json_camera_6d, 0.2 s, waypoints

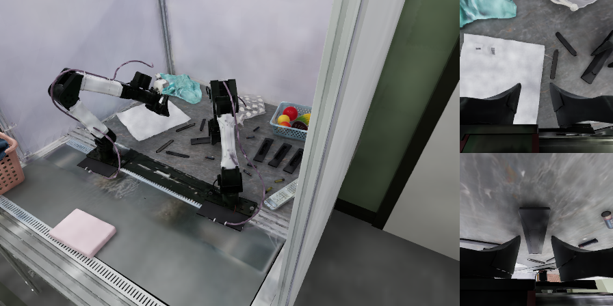R -80 -73 1485, 0 78 63, 18 62 -76, 69. L -329 -208 1509, 54 11 83, 72 44 -53, 70. Camera 902, 0 -77 -64
{"right": {"position": [-0.080, -0.073, 1.485], "rotation": [0.984, -0.110, 0.139, 0.177, 0.622, -0.763], "gripper": 0.069}, "left": {"position": [-0.329, -0.208, 1.509], "rotation": [0.423, -0.893, -0.157, 0.724, 0.437, -0.533], "gripper": 0.070}}

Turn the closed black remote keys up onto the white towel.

{"right": {"position": [-0.080, -0.072, 1.485], "rotation": [0.985, -0.106, 0.133, 0.170, 0.623, -0.764], "gripper": 0.030}, "left": {"position": [-0.330, -0.208, 1.509], "rotation": [0.424, -0.892, -0.155, 0.724, 0.437, -0.533], "gripper": 0.070}}
